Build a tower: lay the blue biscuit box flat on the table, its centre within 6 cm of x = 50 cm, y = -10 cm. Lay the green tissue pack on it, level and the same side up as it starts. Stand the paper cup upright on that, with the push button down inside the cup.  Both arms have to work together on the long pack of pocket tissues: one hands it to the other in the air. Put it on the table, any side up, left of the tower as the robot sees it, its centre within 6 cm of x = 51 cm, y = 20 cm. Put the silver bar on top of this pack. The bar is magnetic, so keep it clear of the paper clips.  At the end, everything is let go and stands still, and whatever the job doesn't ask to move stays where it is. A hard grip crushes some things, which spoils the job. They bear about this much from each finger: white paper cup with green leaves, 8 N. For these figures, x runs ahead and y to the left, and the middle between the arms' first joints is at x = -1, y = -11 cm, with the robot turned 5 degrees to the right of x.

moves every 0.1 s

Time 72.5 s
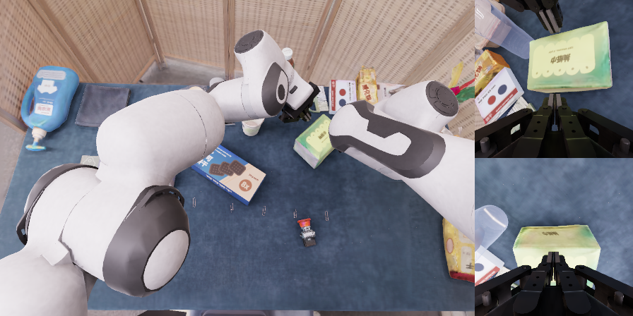C568 R573679335483597520426502433001e567552229 L555681354556583494434540436001e461587264

R498504503500498502499 L500505502500501504499
R498504503500498502499 L500505502500501504499
R498504502500498502499 L500504502500500504499
R499503502 L501503501
L501502501
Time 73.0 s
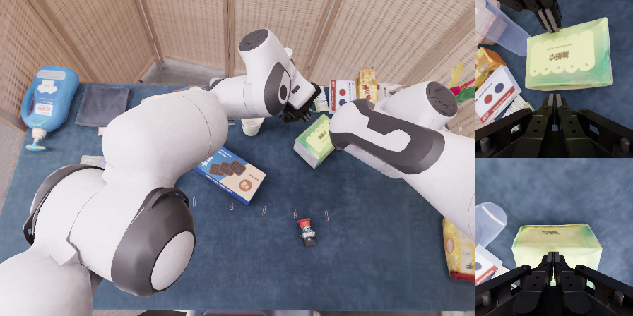C568 R573680336482596520427501431001e567553230 L554682355553585494433537436001e462588264

hold
hold
hold
hold
hold
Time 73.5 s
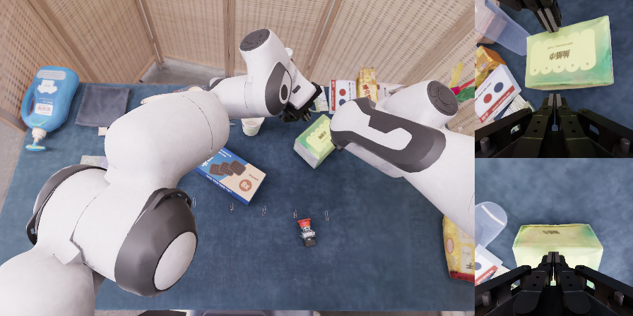C568 R573680336481596520427500431001e568553230 L554682355552585494433537436001e463589264

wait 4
R505500491 L498502497
R510502484 L497506494
R515504476 L496510494
R517504471 L496513494
R513507475 L497515496
R507509482 L497516498
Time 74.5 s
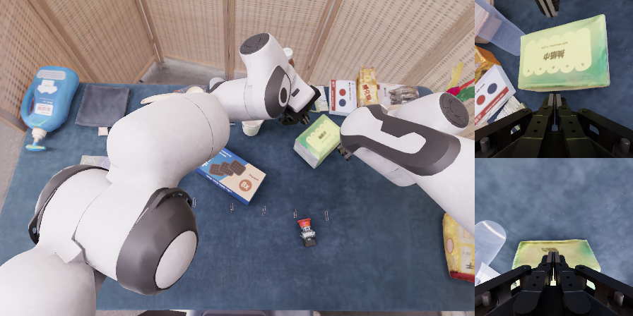C568 R578683330480596519428498431001e570553229 L554685354552585493432536436001e463589264

R502513489 L498516499
R499516495 L498516501
R499519498 L499515502
R500521500 L499513503503500499499
R498516504 L502509501503501498499
